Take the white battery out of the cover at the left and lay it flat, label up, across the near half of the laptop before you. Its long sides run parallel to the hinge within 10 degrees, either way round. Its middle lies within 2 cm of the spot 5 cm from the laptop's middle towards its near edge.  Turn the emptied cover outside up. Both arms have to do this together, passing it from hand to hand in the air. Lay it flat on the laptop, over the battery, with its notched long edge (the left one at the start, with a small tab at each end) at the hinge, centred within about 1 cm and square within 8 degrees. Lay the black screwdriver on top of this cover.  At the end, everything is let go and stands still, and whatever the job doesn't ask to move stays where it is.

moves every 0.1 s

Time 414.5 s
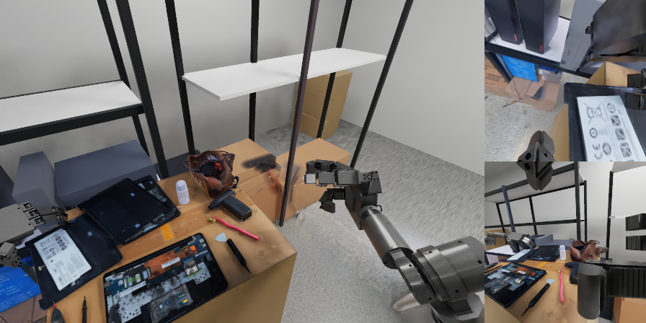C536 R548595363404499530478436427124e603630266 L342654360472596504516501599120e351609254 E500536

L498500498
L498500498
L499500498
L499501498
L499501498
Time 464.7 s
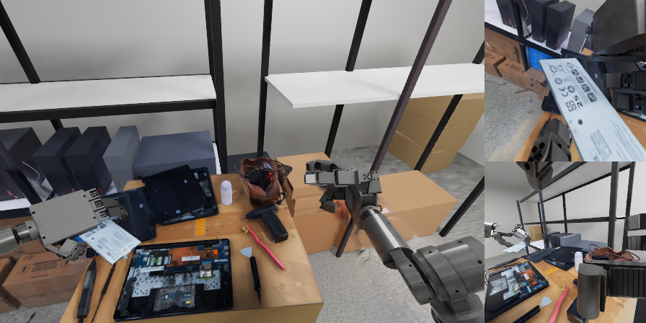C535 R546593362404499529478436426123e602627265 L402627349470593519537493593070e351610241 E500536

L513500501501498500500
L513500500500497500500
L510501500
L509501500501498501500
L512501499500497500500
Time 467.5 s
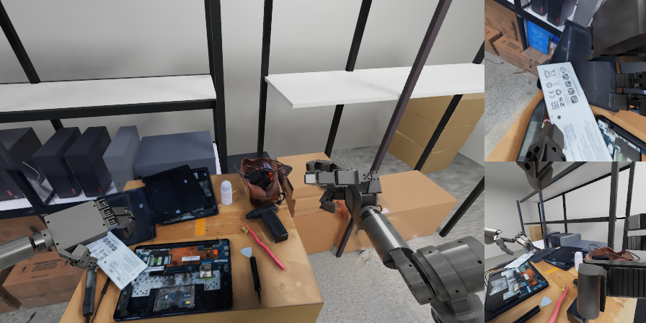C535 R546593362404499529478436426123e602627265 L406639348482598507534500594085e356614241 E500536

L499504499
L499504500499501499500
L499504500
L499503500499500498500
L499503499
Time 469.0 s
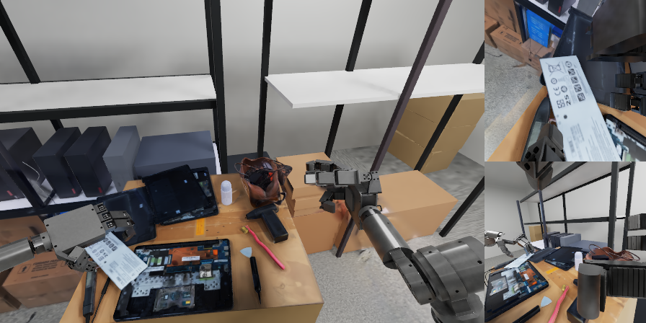C535 R546593362404499529478436426123e602627265 L404643348487599502535503594088e357615241 E500536

L500502500
hold
hold
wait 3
L502503500
L503506500
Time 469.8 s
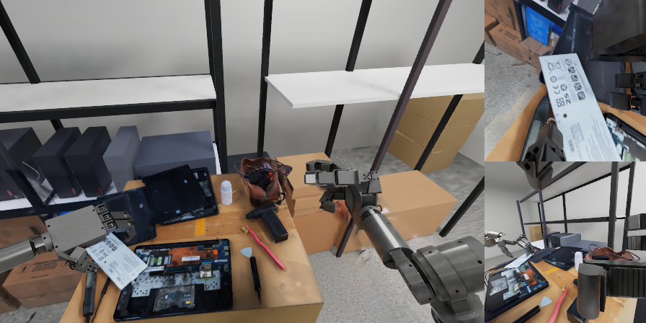C535 R546593362404499529478436426123e602627265 L405644348488599501535503594088e358616242 E500536

L504507500501500499500
L503505500
L502505500
L502505501
L503504500
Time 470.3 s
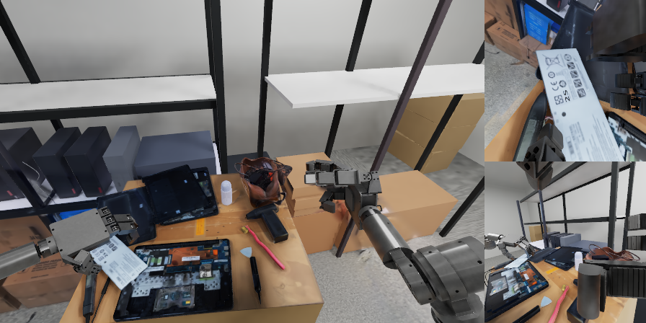C535 R546593362404499529478436426123e602627265 L406647348489599502535502594088e360618241 E500536

L502504500
L501504500
L501503500
L501503501
L500503501
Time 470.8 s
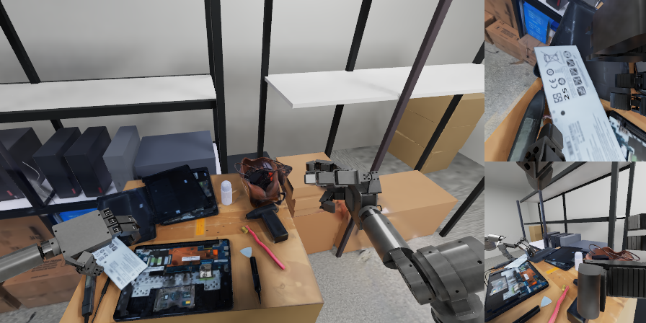C535 R546593362404499529478436426123e602627265 L407649348490599502535502594088e361618241 E500536

L500503500
L501503500
hold
L500501501
L500502501
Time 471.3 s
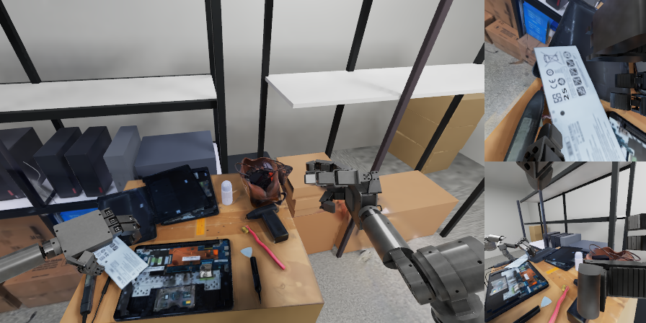C535 R546593362404499529478436426123e602627265 L407649349490599502535501594089e362619242 E500536

L501502501
L501502502
L500502501
L500502501
L501503501
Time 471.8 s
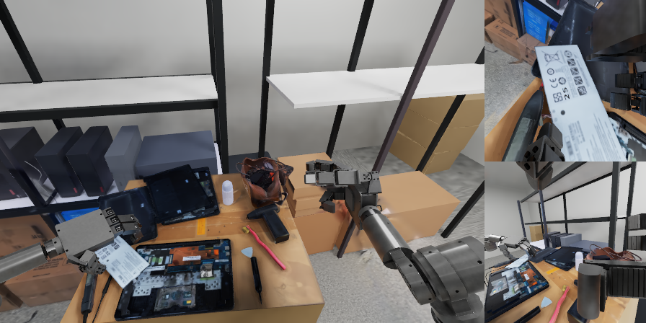C535 R546593363404499529479436426123e602627265 L408649349491600503535501594087e363619242 E500536

L501503501
L500502502
L500502502
L500500500500500500500 B500500500
L500500500500500500500
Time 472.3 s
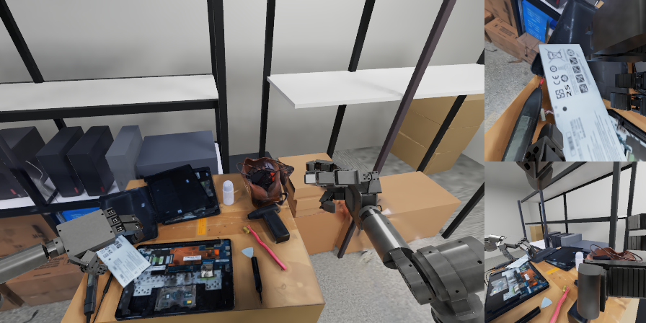C535 R546593362404499529478436426123e602627265 L409649349491600502536501593088e363619242 E500536

L495502499
L497497498
Le499499499
hold
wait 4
L502501502501500499500
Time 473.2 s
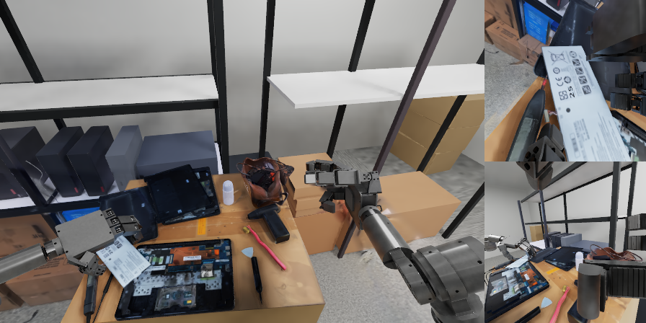C535 R546593362404499529478436426123e602627265 L408650349490599503535501594088e363619242 E500536

L504502504503500497500
L503501502
L503501502
L503501504502500499500
L502500503
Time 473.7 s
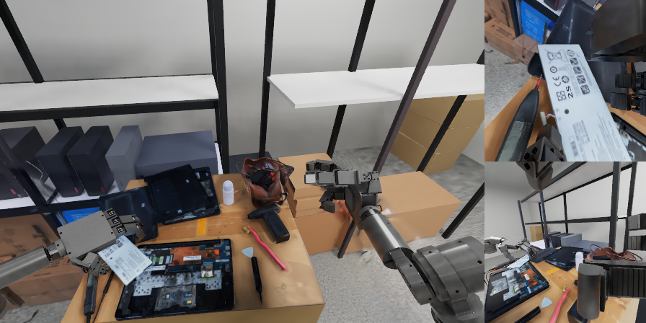C535 R546593362404499529478436426123e602627265 L409651351492600506535497594091e366621242 E500536

L503500502
L503501503
L503500503
L502500503
L502500503
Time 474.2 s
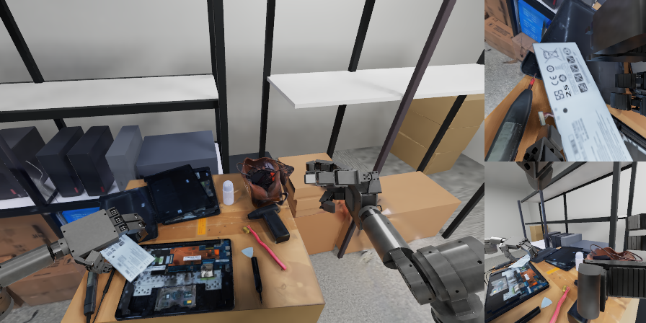C535 R546593362404499529478436426123e602627265 L410650352493600506535496593091e367622243 E500536

L502500502501500499500
L502500502
L502500502
L501500502
L501500502
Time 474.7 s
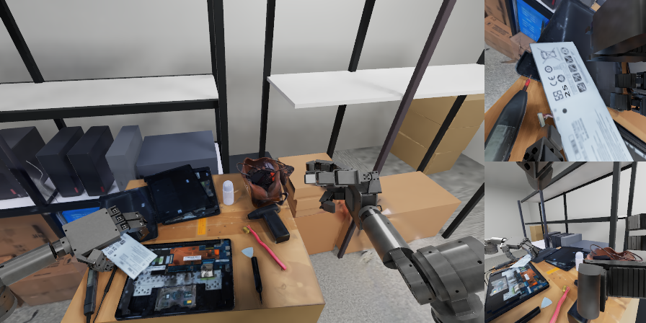C535 R546593362404499529478436426123e602627265 L411650353494600507535495594091e368622244 E500536

hold
L501500501
L502500501
L502500502
L501501502
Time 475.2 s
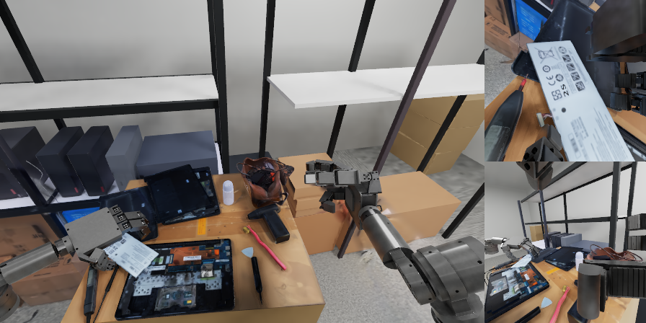C535 R546593362404499529478436426123e602627265 L412650354494600507535495593091e369622245 E500536

L501500502
L502500502
L502501501
hold
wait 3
L498500501498501499500
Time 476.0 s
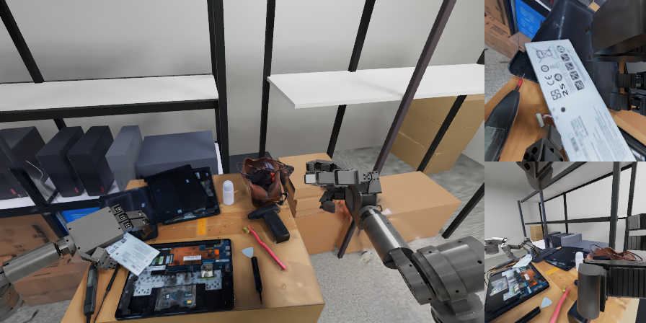C535 R546593362404499529478436426123e602627265 L413651355495600507535496593091e369622246 E500536

L496501502497501498500
L495501502498502498500
L497500501
L498499501499501499500
L498500501498501499500
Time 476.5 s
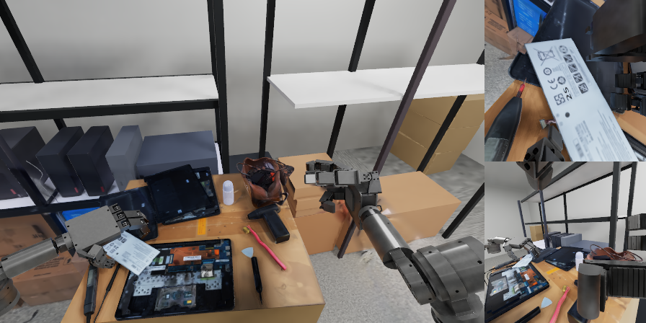C535 R546593362404499529478436426123e602627265 L411651355497600503538498593090e368621249 E500536

L497500501498501499500
L497501501498501498500
hold
L499500501
L498500501499501499500
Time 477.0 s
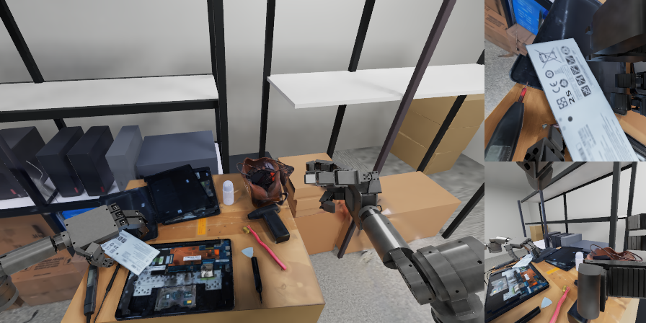C535 R546593362404499529478436426123e602627265 L409652356499600501539499592090e367620251 E500536

L498500500
L498500501499500499500
L498501501
L499500501499501499500
L500501500
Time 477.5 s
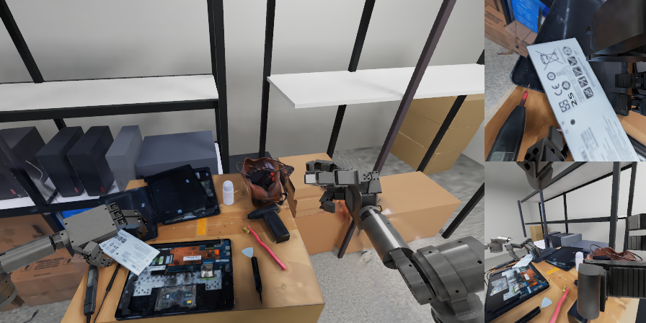C535 R546593362404499529478436426123e602627265 L409652356501600499540501592091e367619252 E500536

L499501501
L499501501
L499501501
hold
hold
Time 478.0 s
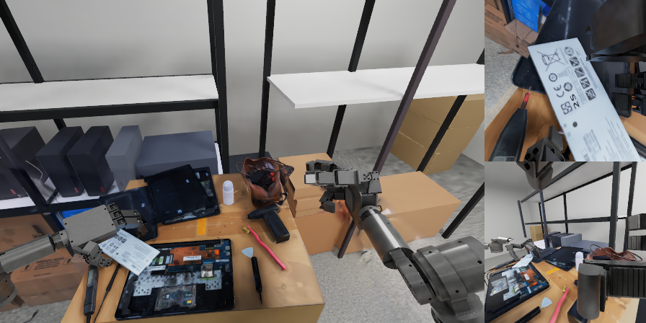C535 R546593362404499529478436426123e602627265 L408653356501600498540501592091e367619253 E500536

L500500500500500500490
L500500500500500500490
hold
hold
hold
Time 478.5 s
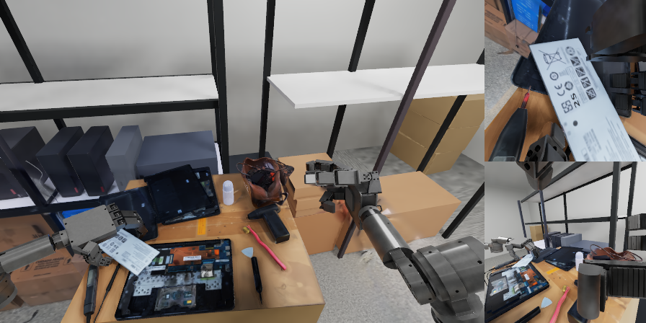C535 R546593362404499529478436426123e602627265 L408653356501600498540501592082e367619253 E500536

hold
hold
L500500500500500500495
L500500500500500500495
L500500500500500500505
hold
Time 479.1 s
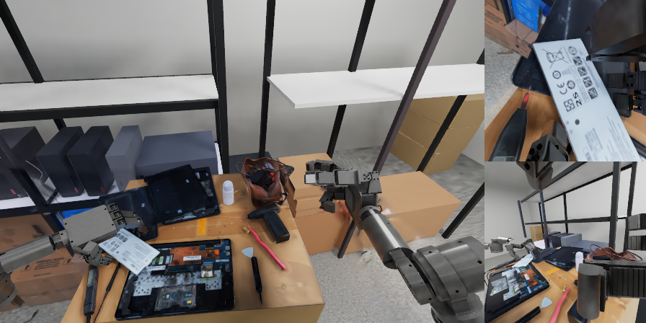C535 R546593362404499529478436426123e602627265 L408653356501600498540501592076e367619253 E500536

hold
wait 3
L500500500500500500496
hold
L500500500500500500505
L500500500500500500505
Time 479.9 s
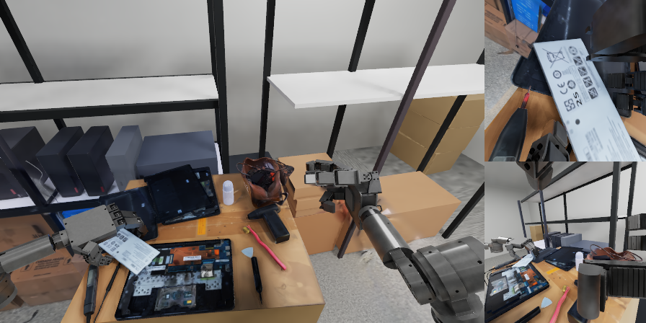C535 R546593362404499529478436426123e602627265 L408653356501600498540501592075e367619253 E500536

L500500500500500500505
L500500500500500500505
L500500501500500500505
L500500500500500500505
L500500500500500500505
L500500500500500500505
L500500500500500500505
L500497500500500500505
L500493500500500500505
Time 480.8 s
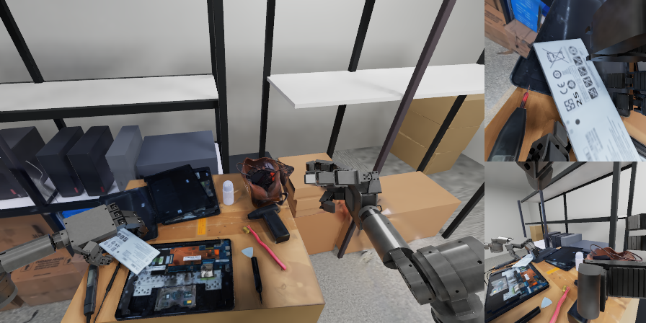C535 R546593362404499529478436426123e602627265 L408652356501600498540501592074e366619253 E500536

L500491500501500501505
L500490500501500502505
L500488500501500502505
L499487500502500503505
L499492500502500502505
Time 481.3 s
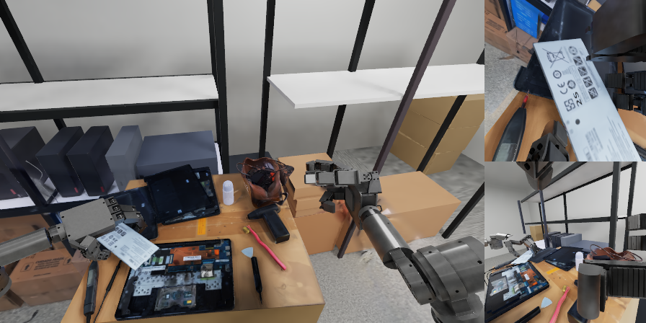C535 R546593362404499529478436426123e602627265 L408646357498600501540500591074e364617253 E500536

L500492500502500502505
L500488500501500503505
L500492500501500502505
L499498500501500501505
L500500500500500500505
